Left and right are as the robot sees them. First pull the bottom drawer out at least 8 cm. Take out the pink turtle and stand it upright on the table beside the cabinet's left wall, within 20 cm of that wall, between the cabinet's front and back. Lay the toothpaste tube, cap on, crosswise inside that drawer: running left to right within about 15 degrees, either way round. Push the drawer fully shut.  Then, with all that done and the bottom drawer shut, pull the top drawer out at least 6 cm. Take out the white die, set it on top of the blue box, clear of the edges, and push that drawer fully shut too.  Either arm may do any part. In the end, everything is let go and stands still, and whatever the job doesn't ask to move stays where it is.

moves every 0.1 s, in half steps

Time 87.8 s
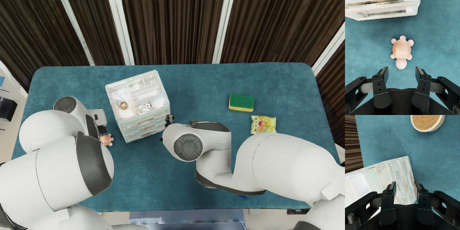C562 R489730357482584551507553415034e566612265 L411760363497599510529511405050e443616284

R495498502
R495498502
R497498503
hold
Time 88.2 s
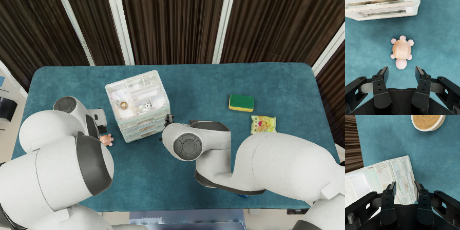C562 R489729358482584551507553415034e566613266 L411760363497599510529511405050e443616284

hold
hold
hold
hold
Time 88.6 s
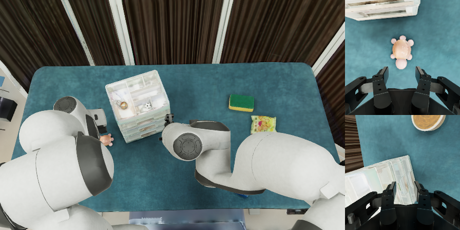C562 R488729358481584551507553415034e566613266 L411760363497599510529511405050e443616284

hold
hold
hold
hold
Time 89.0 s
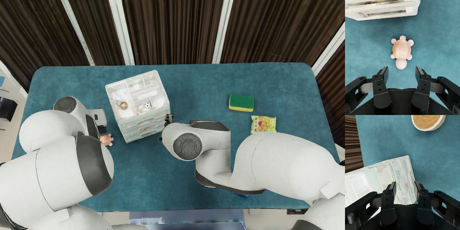C562 R488729358481584551507553415034e566613266 L411760363497599510529511405050e443616284

hold
hold
hold
hold
